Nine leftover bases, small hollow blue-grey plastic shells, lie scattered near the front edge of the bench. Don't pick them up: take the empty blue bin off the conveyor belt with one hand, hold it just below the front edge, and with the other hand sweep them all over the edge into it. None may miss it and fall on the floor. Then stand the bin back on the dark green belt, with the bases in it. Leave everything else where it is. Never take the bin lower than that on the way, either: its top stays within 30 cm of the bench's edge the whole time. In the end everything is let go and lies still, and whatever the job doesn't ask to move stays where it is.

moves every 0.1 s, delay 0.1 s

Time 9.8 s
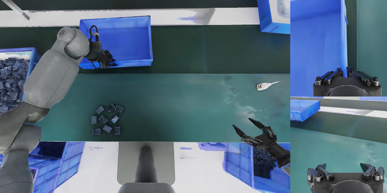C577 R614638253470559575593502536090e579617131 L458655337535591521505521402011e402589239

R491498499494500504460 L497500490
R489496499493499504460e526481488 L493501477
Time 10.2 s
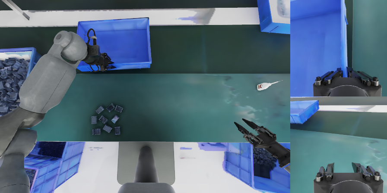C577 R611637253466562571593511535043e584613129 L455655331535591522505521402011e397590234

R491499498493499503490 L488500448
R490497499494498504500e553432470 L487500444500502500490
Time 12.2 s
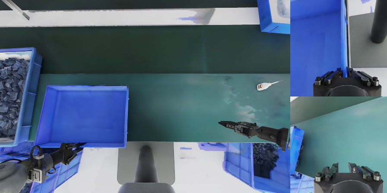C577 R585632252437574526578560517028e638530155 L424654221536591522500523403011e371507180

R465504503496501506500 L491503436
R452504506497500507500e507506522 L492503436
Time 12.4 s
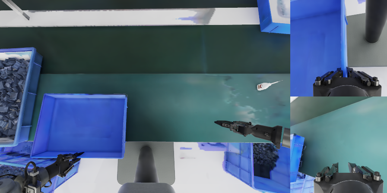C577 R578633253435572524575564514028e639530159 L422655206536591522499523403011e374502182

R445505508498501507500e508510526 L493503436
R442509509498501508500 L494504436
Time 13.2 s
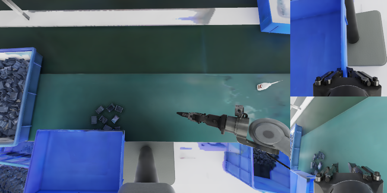C577 R538640264423559525562578506028e643549182 L421657163536591522500524403011e368516188

R442514513498501508500 L499516443
R442513513498501508500 L502528457
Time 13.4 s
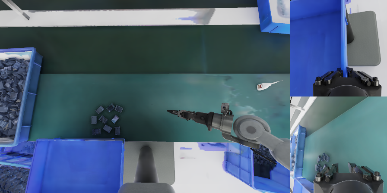C577 R527643267421555526558581505028e641557190 L421660152536591521500523403011e365525186

R442514513497501508500 L503538468
R442513514497501508500 L505547484
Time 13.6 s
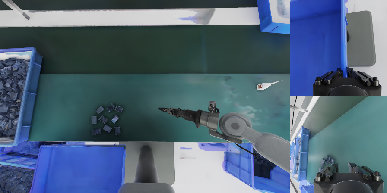C577 R516645270418552526554584503028e639565197 L423666144536591520500522402011e362536183

R442514514498501508500 L505551493
R442514514498501508500e473535540 L505551497
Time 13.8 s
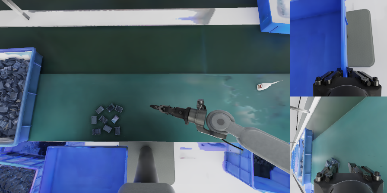C577 R502649275416546527548588500028e633575207 L425679142536591520501521402011e362549179

R442514513498501508500e470533540 L505550497
R442512514498501508500 L504540501
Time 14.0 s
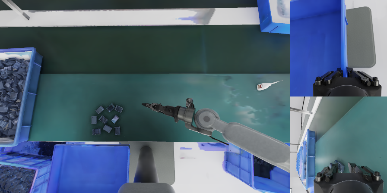C577 R494651277414543527545589498028e629580212 L426687142536591520501521402011e362556178

R442512515498501508500 L502532506500502500490
R442513514498501508500 L500518515500505500490e500501497
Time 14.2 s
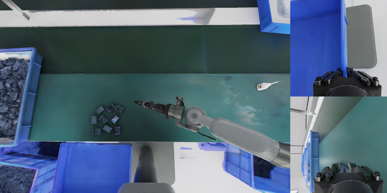C577 R481654281412538528539592496028e620588220 L427696144537591520500522402011e363562176

R442513513498501508500 L499508522499507501490e498488500
R449511512498501507500 L498501527500506501490
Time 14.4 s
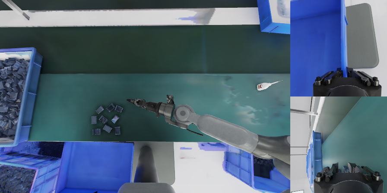C577 R472656283411535528535594495028e615593223 L427698148537591518495521402011e363562176

R455509511498501506500 L501499528500506500490
R469506508499501504500 L501498528500506500490
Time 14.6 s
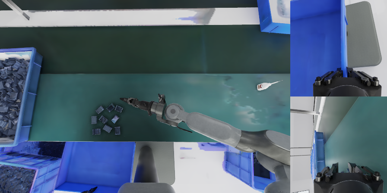C577 R463659285409531529530595493028e607599227 L427699154538591516491521403011e362559177

R479504505 L501498528500506500490
R491502503 L501499520499504500490
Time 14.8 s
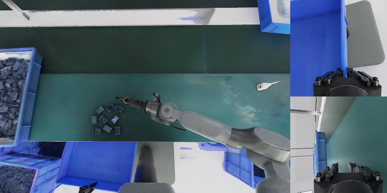C577 R457660287409529529528596493028e602602228 L427699160538591515486521403011e362556178

R497500502 L501499514500503500490
L500499504
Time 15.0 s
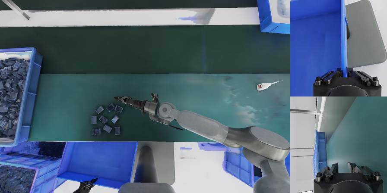C577 R456660287409529529528596493028e601603229 L426699165538591514484521404011e362554178

L500499498
L500499495
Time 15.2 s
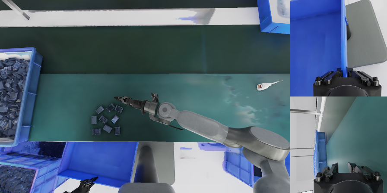C577 R456660287409529529528596493028e601603229 L427699166539591514483522404011e362554178

L500499495
L500499495
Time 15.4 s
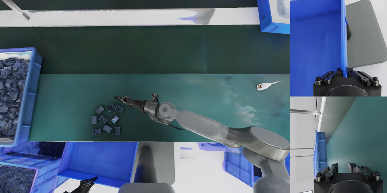C577 R456660287409529529528596493028e601603229 L427698166539591514483522404011e362554178

L500500496
L500500497
L500500498
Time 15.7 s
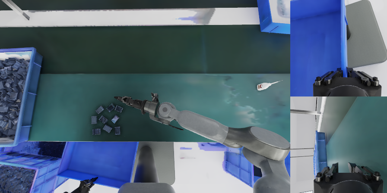C577 R456660287409529529528596493028e601603229 L427698165539591513483521404011e362554179

hold
hold
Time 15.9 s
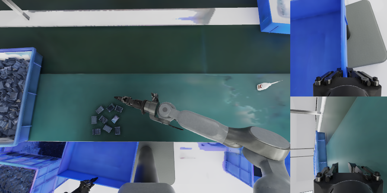C577 R456660287409529529528596493028e601603229 L427698165539591513483521404011e362554178

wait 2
R500507500
R500513500
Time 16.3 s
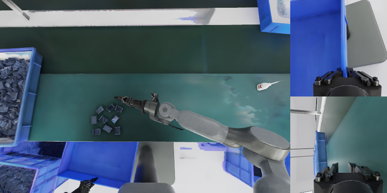C577 R456660287409529529528596493028e601603229 L427698165539591513483521404011e362554178

R499517495
R496517488
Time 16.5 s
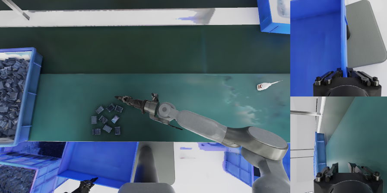C577 R456664288409529530528596493028e599604228 L427698165539591513483521404011e362554178

R490511476499497500500
R485504466499495500500
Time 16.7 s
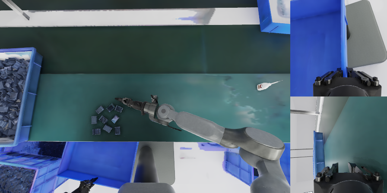C577 R455666285409529529528596493028e599605228 L427698165539591513483521404011e362554178

R483500460500494501500
R482500458500494501500
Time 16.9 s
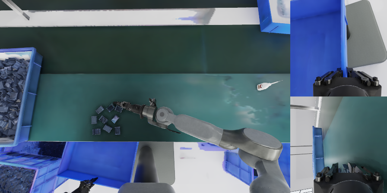C577 R452666279408529526528596493028e599606227 L427698165539591513483521404011e362554178

R483501457500495500500
R482499457500495500500
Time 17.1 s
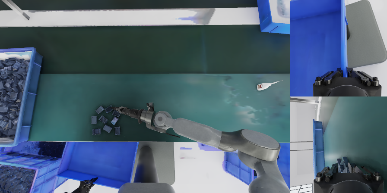C577 R449667271407528523528596495028e598607226 L427698165539591513483521404011e362554178

R482499456499494500500
R482499458499494500500
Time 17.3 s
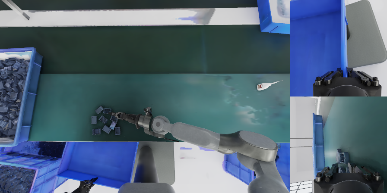C577 R446667263406529520528596496028e598608225 L427698165539591513483521404011e362554178

R482499458500494501500
R482499457500494501500
